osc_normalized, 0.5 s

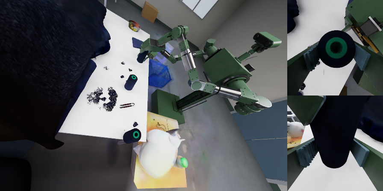R 787 -19 90, 45 86 -24, 89 -46 0, 59. L 789 -14 145, 27 -46 -85, -87 -50 -1, 57. Base. Camera 939 653 495, -35 -55 -76, -90 -4 44

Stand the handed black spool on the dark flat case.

[0.000, 0.000, 0.000, 0.000, 0.000, 0.000, 0.58, 0.003, -0.007, 0.004, 0.002, -0.006, -0.002, -0.76, 0.000, 0.000, 0.000]
